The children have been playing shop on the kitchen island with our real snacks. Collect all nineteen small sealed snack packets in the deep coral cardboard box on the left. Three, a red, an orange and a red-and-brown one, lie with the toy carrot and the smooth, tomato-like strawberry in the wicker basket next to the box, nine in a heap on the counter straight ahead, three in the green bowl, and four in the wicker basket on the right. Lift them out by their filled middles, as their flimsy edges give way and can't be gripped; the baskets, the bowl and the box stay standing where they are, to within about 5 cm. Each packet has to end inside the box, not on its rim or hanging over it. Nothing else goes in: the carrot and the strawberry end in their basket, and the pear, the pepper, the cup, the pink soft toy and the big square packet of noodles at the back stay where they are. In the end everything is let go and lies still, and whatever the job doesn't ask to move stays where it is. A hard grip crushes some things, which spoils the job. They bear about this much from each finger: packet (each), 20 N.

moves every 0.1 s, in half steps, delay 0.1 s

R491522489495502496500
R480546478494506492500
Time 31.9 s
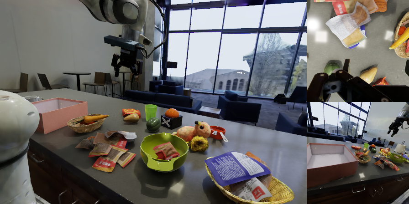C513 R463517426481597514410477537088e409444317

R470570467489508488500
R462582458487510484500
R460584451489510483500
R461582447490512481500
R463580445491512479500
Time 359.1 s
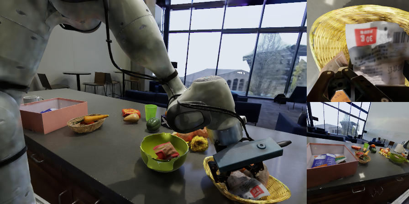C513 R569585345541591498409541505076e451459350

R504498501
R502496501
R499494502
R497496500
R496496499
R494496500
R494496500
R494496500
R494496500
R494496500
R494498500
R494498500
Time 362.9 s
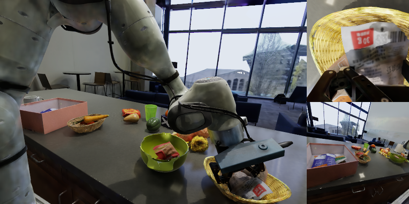C513 R569585345541591498409541505074e452460350

R502500501500500500494
R502500501500500500494
R502500501500500500495
hold
hold
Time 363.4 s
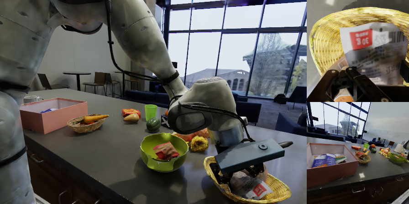C513 R569585345541591498409541505067e452460350

hold
R502500501500500500505
R502500501500500500505
R500500500500500500505
hold
R500500500500500500494
R500500500500500500494
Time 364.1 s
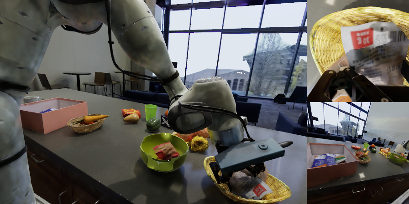C513 R569585345541591498409541505071e452460350

R500500500500500500495
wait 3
R500478500
R500454500
R498418499
R494392500
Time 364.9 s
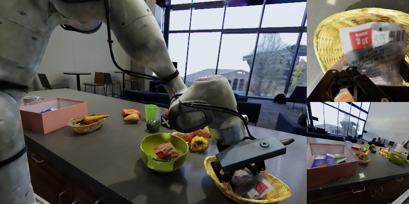C513 R570581345542591498409542503067e449458348

R489372504
R485364506
R483404504
R483446504502504504500
R485482503
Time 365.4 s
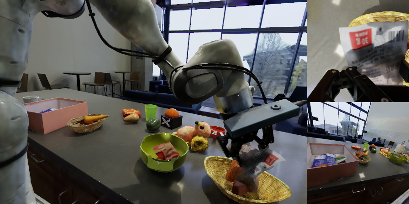C513 R571559345543590499410543503067e440452343

R486502501
R489508501
R489508501
R493506499
R494504498
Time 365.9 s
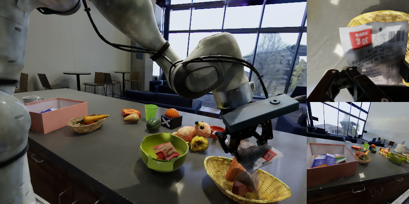C513 R570559346541591498409541504067e439451342

R497502497
hold
hold
hold
hold
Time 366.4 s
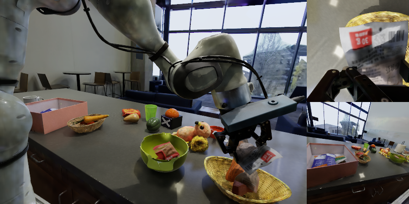C513 R569560345541591497409541505067e438450341

R485480511
R469462521502502501500
R445452537
R424448551506502502500
R410452555510502503500
R400464557513502503500
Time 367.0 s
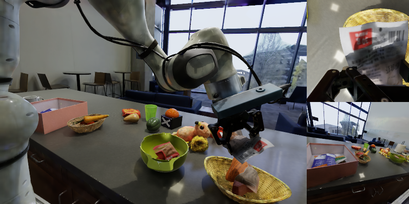C513 R563554350541591492409541505067e432448335

R397474557513500503500
R396480559513500503500
R416482550512500502500
R419482550509500502500
R420484545507500501500
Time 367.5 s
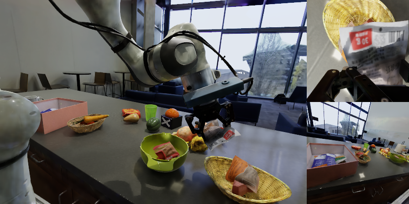C513 R547552359539592495408539507067e424445320

R413486547506502502500
R428486536506502502500
R425484536
R424484538
R416484541504502501500
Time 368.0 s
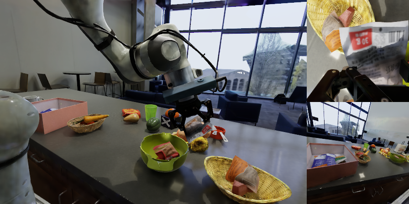C513 R534552368537593495408538509067e419445313

R429486535
R428486533
R425486534503502500500
R415486539
R430486530
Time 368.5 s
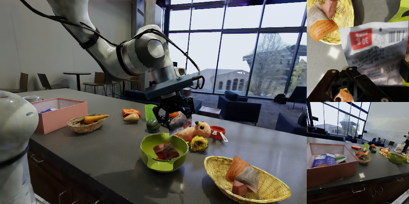C513 R521552376536593496407536510067e415445309

R430486530503504500500
R427488531
R418488538
R431488533
R426488535502502501500
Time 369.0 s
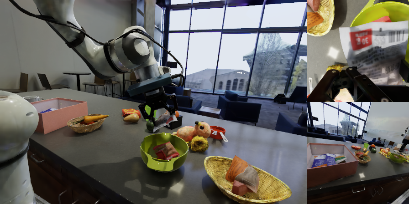C513 R508551384536593495408536512067e411446306

R422490537
R413490545503504503500
R425492539
R421492541503504505500
R417492543503504505500
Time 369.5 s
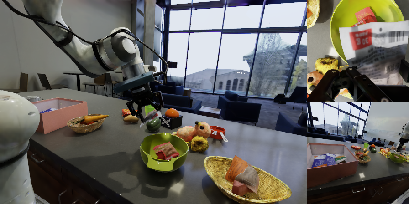C513 R497551391537593495408537513067e408446304

R408492548503504505500
R423494539503504505500
R420494540503504505500
R417494540502504507500
R407494545502504507500
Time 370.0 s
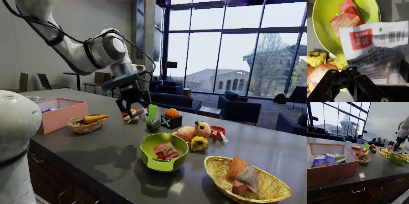C513 R484551399536593495408536515067e408446304

R421494538502502507500
R421494541503504505500
R418494541502504507500
R410494548502504507500
R425494539500504506500
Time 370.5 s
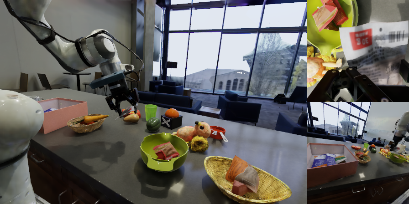C513 R470551406534594495408535517067e407446305

R424494544500504506500
R423494548500504506500
R414494556499504507500
R429494547498504506500
R426496550498504506500
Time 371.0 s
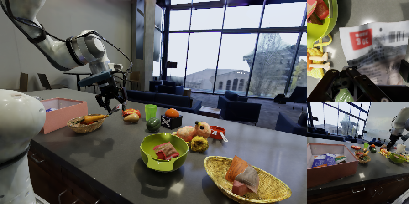C513 R457551413534594496408534518067e407446307

R424496554498506506500
R414496559498506509500
R426496550496504507500
R425498552496504507500
R421498554496504507500
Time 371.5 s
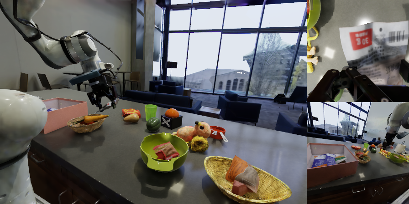C513 R445550421533594496408533520067e407445313

R410498560498506509500
R424498551496504507500
R421500551496504507500
R417500553496504507500
R407500558496506507500
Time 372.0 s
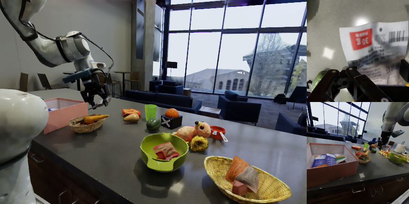C513 R433550428532595496408532522067e407444320

R419500550496504507500
R418502551496504507500
R414502553496504507500
R406502557495506509500
R418502548495504509500
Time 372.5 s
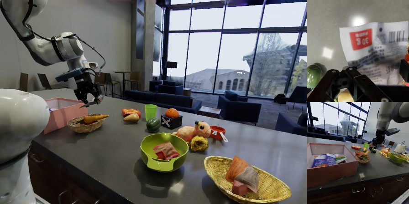C513 R420550437532595496408532523067e407444328

R416502550495504509500
R412502552495504509500
R404502555495506509500
R416502547495504509500
R412504549495504509500
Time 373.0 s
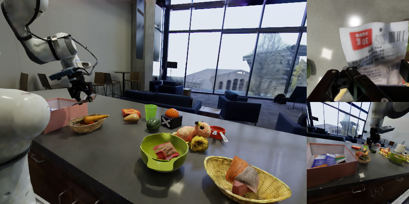C513 R407550445531595496408531525067e406444336

R411504550494504510500
R401504556494506510500
R415504546494504510500
R410504548494504510500
R408504551494504510500
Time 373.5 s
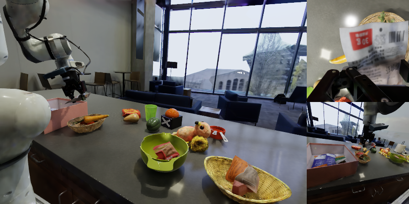C513 R395550453530595496408530526067e404446346

R400504554494506510500
R413504545495504509500
R412506546495504509500
R409506549494504508500
R403504554494504508500
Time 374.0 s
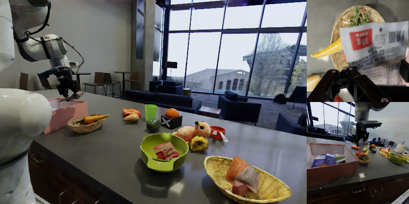C513 R382550460528596496408528529067e402450355

R416504547494504508500
R416504550494504508500
R414506553494504508500
R407504558495504506500
R419504550495502506500
